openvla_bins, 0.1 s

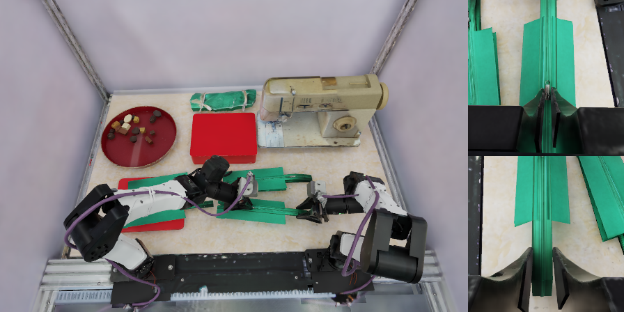R 210 180 909, -91 15 39, 9 -84 53, 25. L 52 157 903, 87 32 36, -10 85 -52, 8. Camera 954, -2 -51 -86

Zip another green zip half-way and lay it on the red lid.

128 128 128 128 128 128 0 128 128 128 128 128 128 0
